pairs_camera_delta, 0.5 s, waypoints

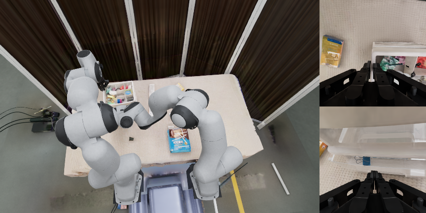R -284 72 1266, -31 -4 95, 94 -17 30, 1. L -394 -122 1197, 1 47 88, 98 -16 8, 5. Camera 1226, -2 -48 -88

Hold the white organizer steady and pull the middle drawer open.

R: position x=+12 y=+42 z=-28 rotation rx=+0.3 ry=-0.8 rz=+0.0 grip=-1 | L: position x=+4 y=+4 z=+7 rotation rx=-0.4 ry=+0.3 rz=-0.6 grip=-5
